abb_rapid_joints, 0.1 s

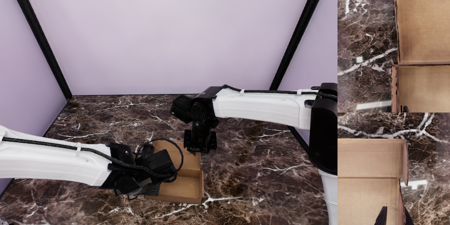R joints 53 121 100 -66 7 56, 291 -97 67, 12 -3 -99, -13 -99 2, 18. L joints -69 106 67 -39 -25 -60, 195 78 44, 46 -4 -89, -12 -99 -1, 8. Camera -87 1 580, 76 0 -65, 0 -100 -1
T_ROB_R: MoveAbsJ [52.9,121.0,99.6,-65.6,6.8,55.5], vmax, fine, tool0;
T_ROB_R: g_MoveTo 18.1;
T_ROB_L: MoveAbsJ [-69.5,105.7,67.3,-38.8,-25.0,-59.5], vmax, fine, tool0;
T_ROB_L: g_MoveTo 7.9;

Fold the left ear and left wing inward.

T_ROB_R: MoveAbsJ [53.3,121.7,101.0,-67.4,7.8,55.8], vmax, fine, tool0;
T_ROB_R: g_MoveTo 16.6;
T_ROB_L: g_MoveTo 4.4;
